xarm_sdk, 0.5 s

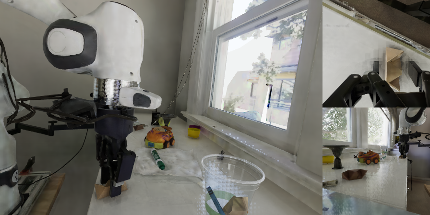R 320 -236 17, 0 0 -100, -37 93 0, 48. Camera 306 -588 232, 30 95 -13, 95 -29 8
arm.set_servo_cartesian([320.2, -236.1, 16.6, 180.0, -0.2, -158.4])
arm.set_gripper_position(468)

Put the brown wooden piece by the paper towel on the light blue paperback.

arm.set_servo_cartesian([320.3, -235.8, 16.5, 180.0, -0.2, -158.3])
arm.set_gripper_position(1)
